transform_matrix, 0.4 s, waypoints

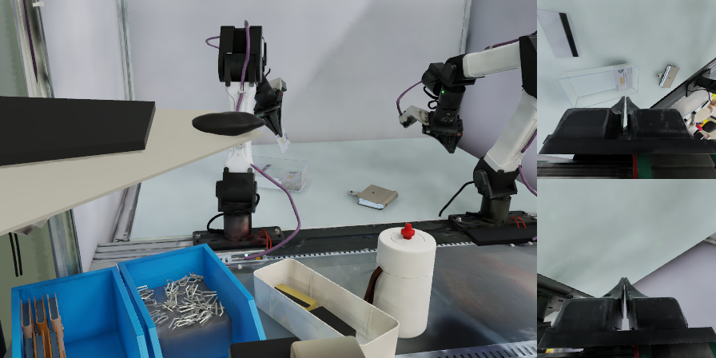R 240 -301 124, 38 -4 -92, 87 -33 37, 0. L 367 152 155, 14 -49 -86, -43 -81 39, 1. Camera -1033 393 534, 93 -14 -35, -15 -99 0
right matrix: 0.321 0.867 0.382 0.240 0.943 -0.330 -0.044 -0.301 0.088 0.374 -0.923 0.124; gripper: 0.000
left matrix: 0.892 -0.429 0.139 0.367 -0.315 -0.813 -0.490 0.152 0.323 0.393 -0.861 0.155; gripper: 0.001

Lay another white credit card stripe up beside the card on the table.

right matrix: 0.321 0.867 0.382 0.240 0.943 -0.330 -0.044 -0.300 0.088 0.374 -0.923 0.124
left matrix: 0.846 -0.445 0.293 0.446 -0.471 -0.882 0.019 0.151 0.250 -0.154 -0.956 0.136; gripper: 0.000
